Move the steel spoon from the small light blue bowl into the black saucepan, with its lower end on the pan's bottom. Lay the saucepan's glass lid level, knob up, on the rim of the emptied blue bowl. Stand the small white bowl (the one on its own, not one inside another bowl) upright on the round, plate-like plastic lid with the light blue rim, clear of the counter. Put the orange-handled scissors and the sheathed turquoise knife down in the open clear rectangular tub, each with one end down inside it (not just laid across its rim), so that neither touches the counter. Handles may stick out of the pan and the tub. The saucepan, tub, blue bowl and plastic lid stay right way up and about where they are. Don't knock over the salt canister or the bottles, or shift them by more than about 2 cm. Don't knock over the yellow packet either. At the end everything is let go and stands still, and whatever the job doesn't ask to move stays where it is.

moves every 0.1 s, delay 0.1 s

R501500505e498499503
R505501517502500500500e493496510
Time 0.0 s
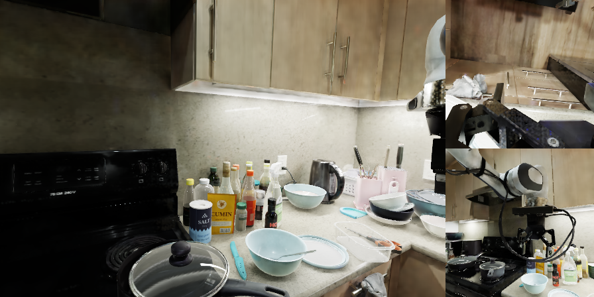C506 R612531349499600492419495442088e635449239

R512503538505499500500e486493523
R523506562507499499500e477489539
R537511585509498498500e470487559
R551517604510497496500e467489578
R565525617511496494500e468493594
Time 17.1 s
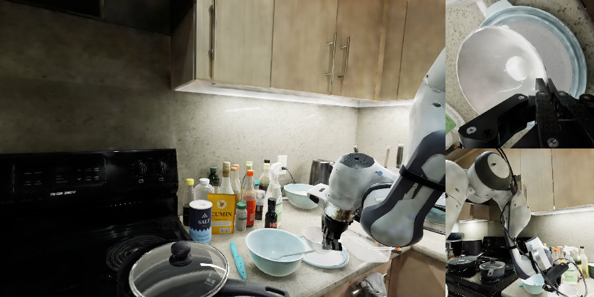C506 R585595411507589545486546412005e603463303

R498503495
R498503495
R498503495
R499503495
R500503495
R500503495
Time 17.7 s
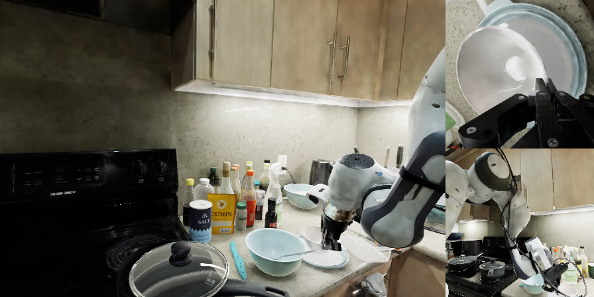C506 R585595410507589546487546412005e603463303

R500503495
R500503495
R500503495
R501502495499500500526
R501502495499500500526
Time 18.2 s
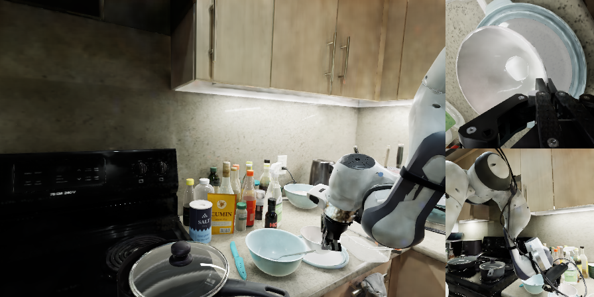C506 R585595409507589545487546412011e603462303

R499488490499500500524
R498470489500501500515
R495453491501501500506
R494442491
R497451493
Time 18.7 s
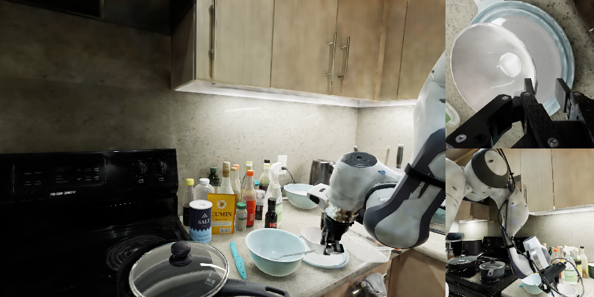C506 R582590406506589545486546412031e604460300

R501464494
R505479496
R507488498
R506491500
R506490502
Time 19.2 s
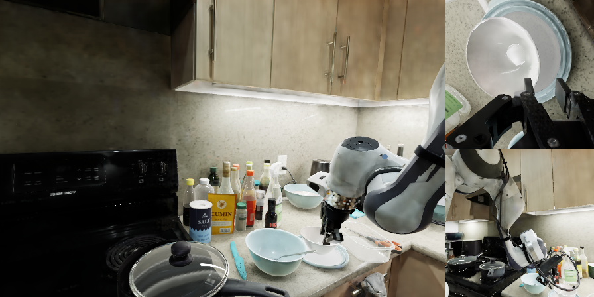C506 R581584404507589545485546412031e608456293

R504489503
R503491503
R502494502
R501498501
hold
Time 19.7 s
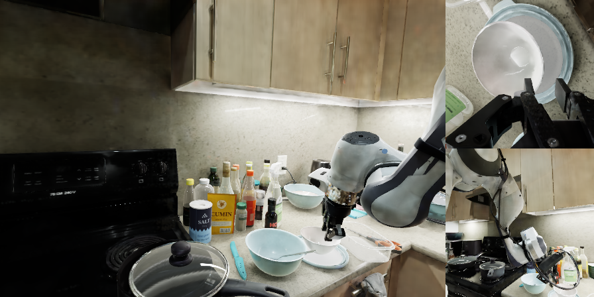C506 R583581405507589545486546412031e608455292

R499502500
R499502500
R500502500
R500502500
R500502501
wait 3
R499501504500501500500e498502503
R496498511500505501500e496504506
R490495522501510502500e491507510
R482490536501517504500e486511516
R471487547502524506500e479517523
